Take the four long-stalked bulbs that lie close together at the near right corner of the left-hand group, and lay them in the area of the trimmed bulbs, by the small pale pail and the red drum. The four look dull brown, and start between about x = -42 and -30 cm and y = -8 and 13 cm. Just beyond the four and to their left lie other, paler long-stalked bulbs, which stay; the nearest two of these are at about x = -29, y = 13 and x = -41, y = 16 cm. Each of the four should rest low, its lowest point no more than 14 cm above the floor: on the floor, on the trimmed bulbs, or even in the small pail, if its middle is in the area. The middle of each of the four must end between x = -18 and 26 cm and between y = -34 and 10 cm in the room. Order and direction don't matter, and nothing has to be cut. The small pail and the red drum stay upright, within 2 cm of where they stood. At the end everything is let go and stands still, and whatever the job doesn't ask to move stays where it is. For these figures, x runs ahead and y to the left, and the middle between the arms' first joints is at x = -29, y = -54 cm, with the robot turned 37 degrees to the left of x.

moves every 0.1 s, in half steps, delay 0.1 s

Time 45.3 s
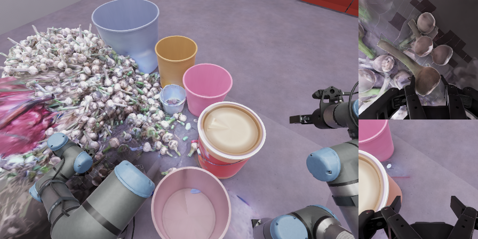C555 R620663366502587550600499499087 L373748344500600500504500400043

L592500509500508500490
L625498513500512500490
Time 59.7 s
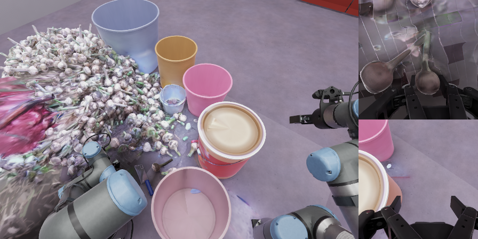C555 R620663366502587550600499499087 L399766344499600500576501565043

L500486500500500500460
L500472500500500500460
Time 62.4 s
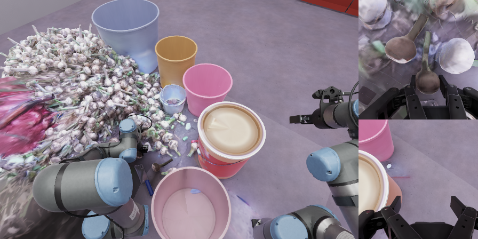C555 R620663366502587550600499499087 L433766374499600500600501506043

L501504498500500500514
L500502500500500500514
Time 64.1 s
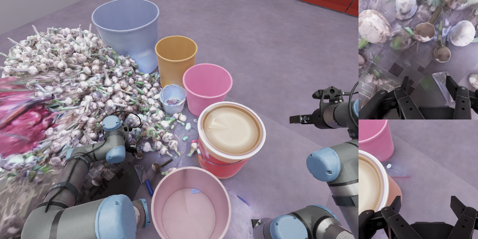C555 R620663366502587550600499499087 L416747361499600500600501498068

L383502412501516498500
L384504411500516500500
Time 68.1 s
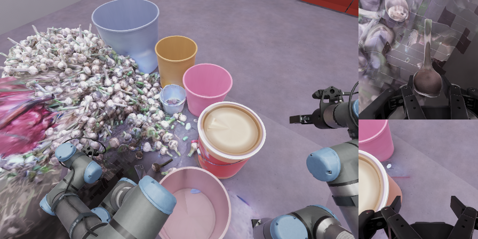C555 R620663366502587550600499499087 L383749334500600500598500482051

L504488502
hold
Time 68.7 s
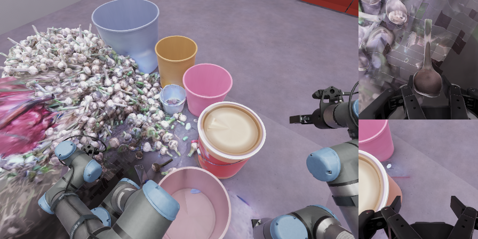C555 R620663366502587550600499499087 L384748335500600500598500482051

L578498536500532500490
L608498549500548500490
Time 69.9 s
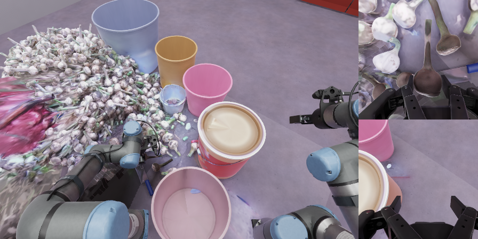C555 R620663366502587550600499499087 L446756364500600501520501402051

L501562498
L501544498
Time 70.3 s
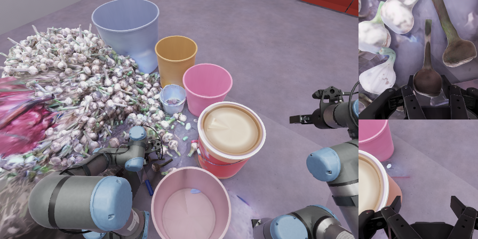C555 R620663366502587550600499499087 L446765364500600501520501402051

L500504500500500500514
L500504500500500500514
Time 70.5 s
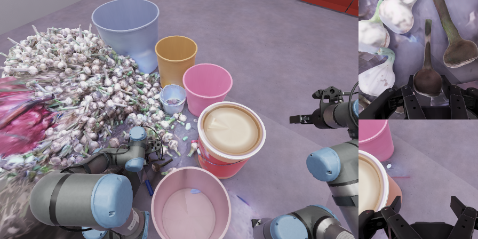C555 R620663366502587550600499499087 L446766364500600501520501402051

L501502498500500500514
L501502498500500500511
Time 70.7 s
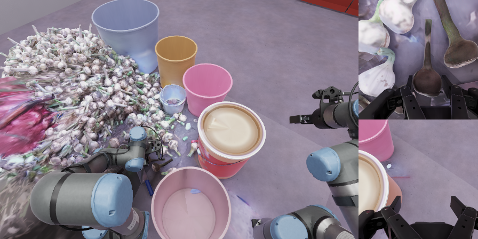C555 R620663366502587550600499499087 L446766364500600501520501402065

hold
hold
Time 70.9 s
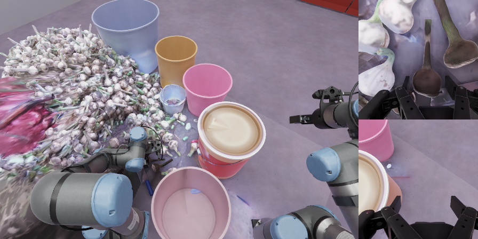C555 R620663366502587550600499499087 L446766364500600501520501402065

hold
L500482500
L500462500
L499414502500500500523
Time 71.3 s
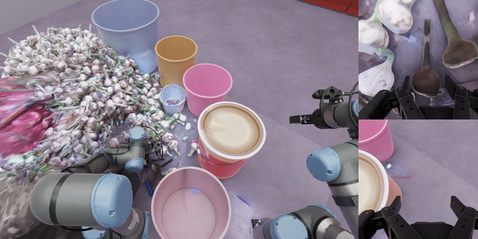C555 R620663366502587550600499499087 L446763364500600500520500402065

L498384504500500500523
L493354510502500501522
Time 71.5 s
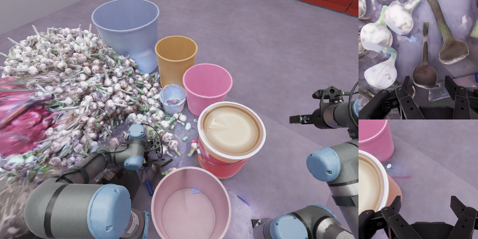C555 R620663366502587550600499499087 L446751364500600500520500402083

L488350512502500501509
L484350517
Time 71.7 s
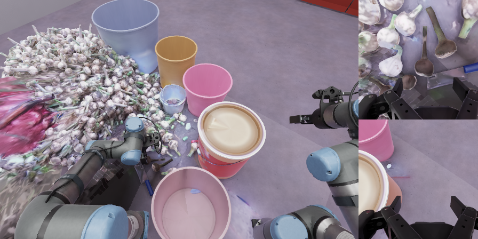C555 R620663366502587550600499499087 L446740365500600501520501402087

L482358516
L486394513
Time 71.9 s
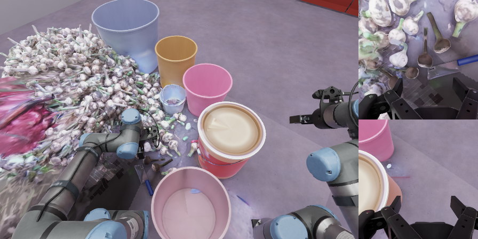C555 R620663366502587550600499499087 L444727366500600501520501402087

L490424509
L496466505
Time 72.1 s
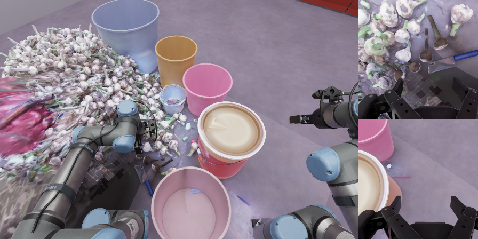C555 R620663366502587550600499499087 L443719367500600501520501402087

L497482503
hold
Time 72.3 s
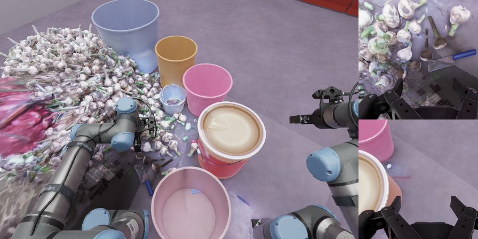C555 R620663366502587550600499499087 L443718367500600501520501402087

hold
hold
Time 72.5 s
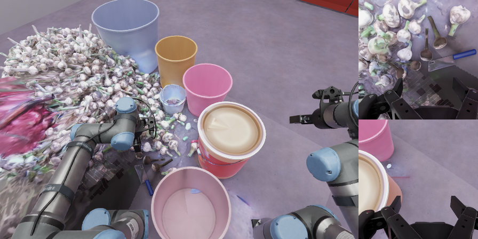C555 R620663366502587550600499499087 L443718367500600501520501402087

hold
hold
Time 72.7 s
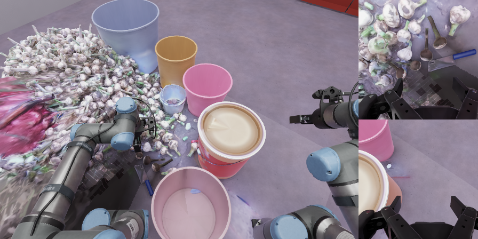C555 R620663366502587550600499499087 L443718367500600501520501402087

hold
hold
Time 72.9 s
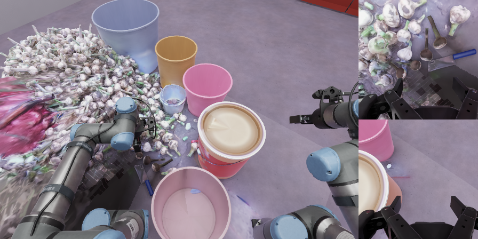C555 R620663366502587550600499499087 L443718367500600501520501402087

hold
hold
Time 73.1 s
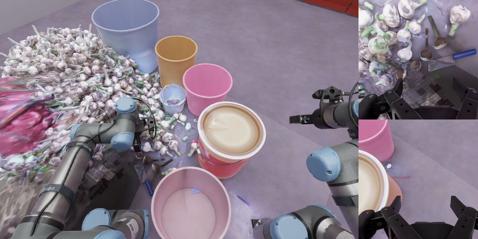C555 R620663366502587550600499499087 L443718367500600501520501402087

hold
hold
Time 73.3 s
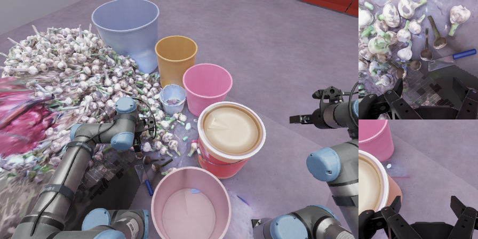C555 R620663366502587550600499499087 L443718367500600501520501402087

hold
hold
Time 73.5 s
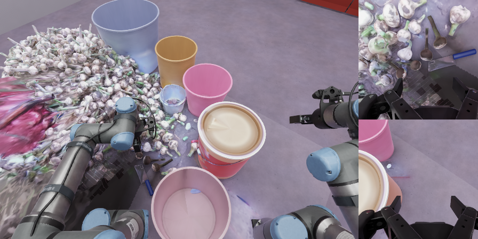C555 R620663366502587550600499499087 L443718367500600501520501402087

done
